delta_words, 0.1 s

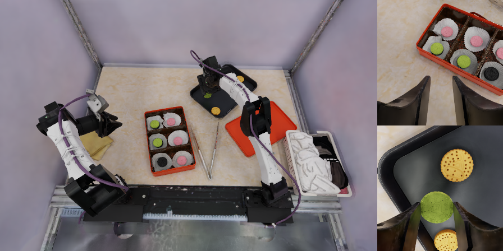R 112 871 678, -16 86 48, 95 0 31, 43. L -264 680 390, 70 38 60, 65 1 -76, 29. Camera 932, 1 88 48, 100 -1 0

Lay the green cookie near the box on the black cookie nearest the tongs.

R left 38 up 72 near 58 tipaway 3 ccw 4 tipleft 2 close 10 L right 0 tipaway 0 open 1
